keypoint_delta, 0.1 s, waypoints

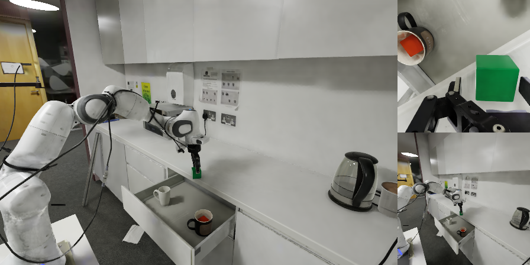R -6 531 980, 11 99 -3, -20 5 98, 76. Camera 578, 0 30 95, 100 -1 0

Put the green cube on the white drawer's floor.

R498511497499504516498495507
